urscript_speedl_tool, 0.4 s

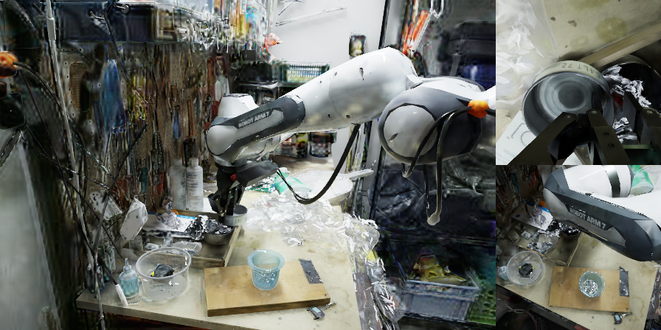R -54 444 854, -8 100 6, -60 0 -80, 28. Camera 506, 1 32 95, 100 -2 0

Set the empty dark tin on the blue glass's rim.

speedl(in_tool([0.000, 0.000, -0.001, 0.00, 0.00, 0.00]), a=5)
rq_move(174)
